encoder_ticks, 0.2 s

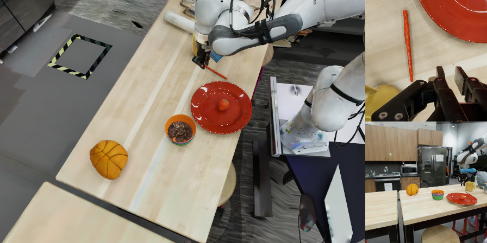R joints -17 -10 -5 -133 -3 123 18, 444 -186 104, -4 -3 -100, 61 79 -5, 22. Camera 481 494 904, 4 -45 -89, -100 -7 -1
1856,1935,1996,539,2010,3442,2252,22

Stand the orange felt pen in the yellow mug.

1825,1932,1939,527,2027,3465,2124,21
